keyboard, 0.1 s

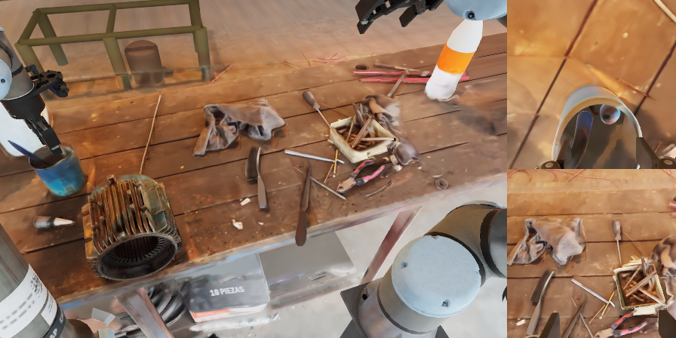R 237 268 603, -16 86 49, 95 0 30, 88. L -516 576 603, 1 100 -1, 74 -1 -67, 61. Camera 715, 0 74 67, 100 0 0

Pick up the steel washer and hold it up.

L> x1
